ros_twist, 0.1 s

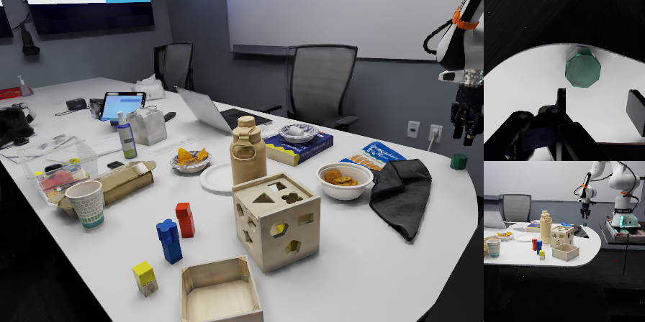R 271 -498 99, 0 0 -100, -65 76 0, 55. Camera 78 555 481, 68 -60 -42, -69 -72 -8

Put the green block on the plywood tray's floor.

twist: {linear: {x: 0.000, y: 0.000, z: 0.000}, angular: {x: 0.00, y: 0.00, z: 0.00}}
gripper: {position: 0.054}
